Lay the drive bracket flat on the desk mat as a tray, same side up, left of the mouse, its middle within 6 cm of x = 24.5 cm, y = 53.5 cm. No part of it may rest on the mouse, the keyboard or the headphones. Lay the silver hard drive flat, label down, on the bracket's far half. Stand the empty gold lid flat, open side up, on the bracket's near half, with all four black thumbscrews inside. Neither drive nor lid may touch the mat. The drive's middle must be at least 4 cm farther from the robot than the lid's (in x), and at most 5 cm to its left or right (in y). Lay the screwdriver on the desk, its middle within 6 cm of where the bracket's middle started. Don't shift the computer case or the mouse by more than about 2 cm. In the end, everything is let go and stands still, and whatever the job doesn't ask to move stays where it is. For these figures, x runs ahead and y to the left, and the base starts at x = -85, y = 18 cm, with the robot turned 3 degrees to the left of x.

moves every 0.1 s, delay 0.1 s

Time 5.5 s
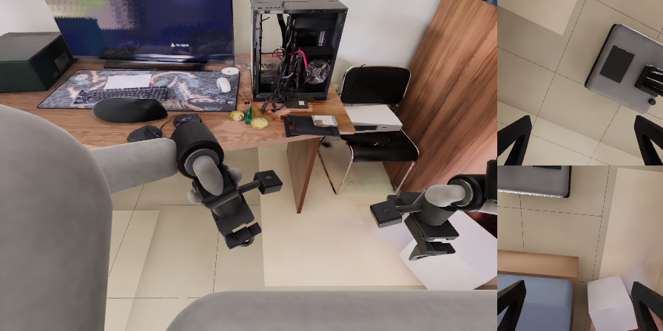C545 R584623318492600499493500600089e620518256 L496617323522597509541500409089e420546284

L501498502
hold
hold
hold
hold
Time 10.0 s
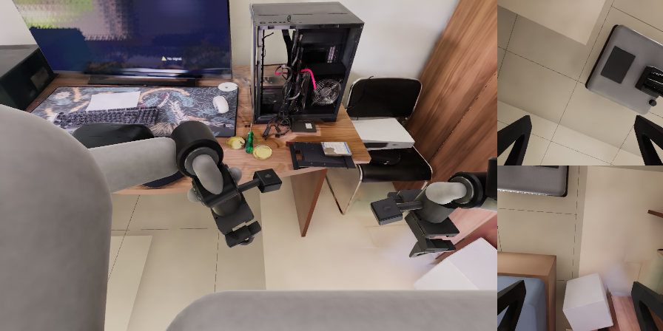C545 R584620314492600499492500600089e619515252 L495614319522597510542500409089e419543278

B519503499
B519503499
B519503499
B519503499
B519503499
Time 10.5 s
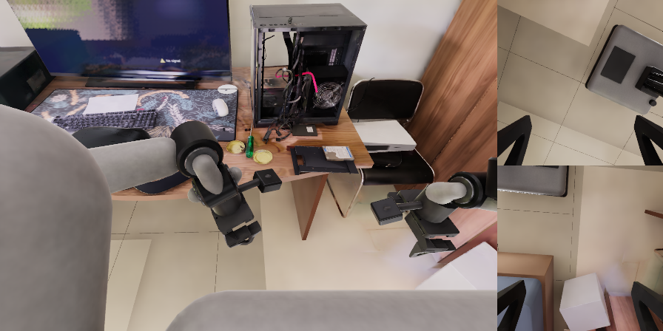C545 R584624318492600499491500600089e621519256 L495618322522597510543500410089e420548281

B520503499
B520503499
B520503499
B519503499
B519503499
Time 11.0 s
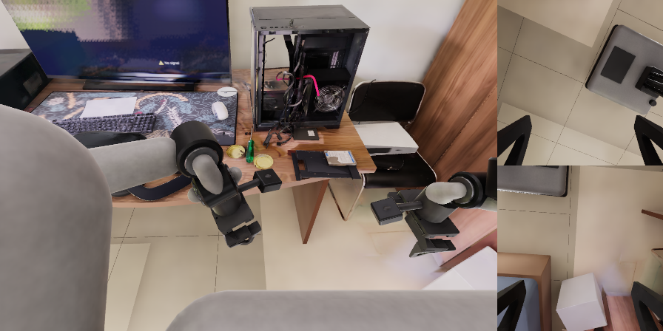C545 R582624319492600499491500600089e619520257 L493618323522597510543500410089e419548281

B519503499
B519503499
B520503499
B520503499
B519503499
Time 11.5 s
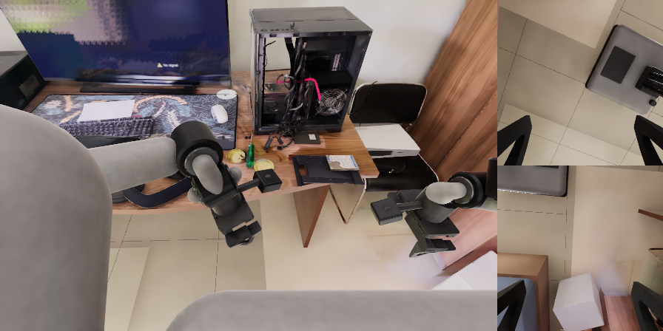C546 R585626317492600499491500600089e621521255 L496620321522597510543500410089e421549279

B519503499
B519503499
B519502499
B519502499
B520503499
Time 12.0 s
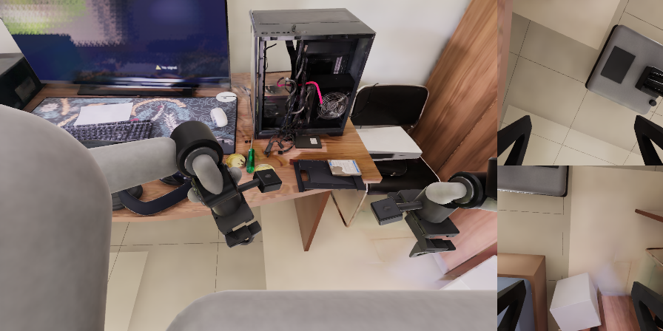C546 R584625317492600499492500600089e620521255 L495619321522597510542500409089e419549280

B519503499
B520503499
B520503499
B519503499
B519503499
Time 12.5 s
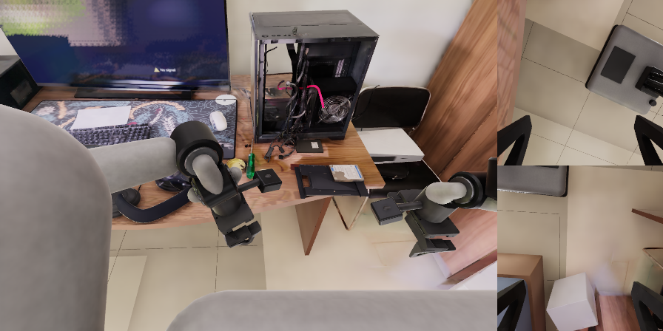C545 R584626318492600499492500600089e620521255 L495620322522597510542500409089e420549281

B519503499
B519503500
B520503500
B520503499
B519503499
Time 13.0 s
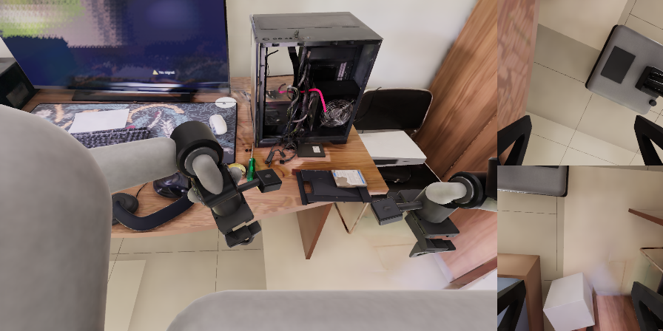C545 R590625318492600499491500600089e627520256 L501619322522597510543500410089e426549280

B519503499
B519503499
B519503499
B520503499
B520503499
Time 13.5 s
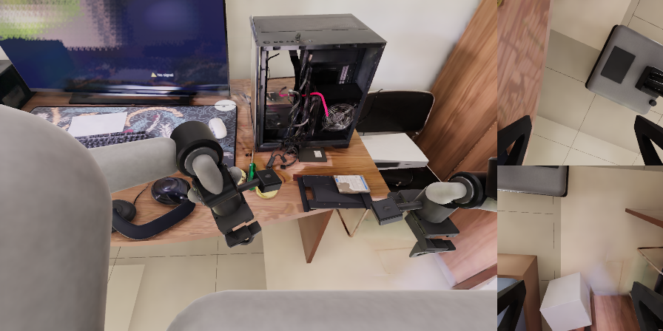C545 R584626317492600499493500600089e620521254 L496620321522597510542500409089e420549281

B520503499
B519503499
B519503499
B519503499
B519503499
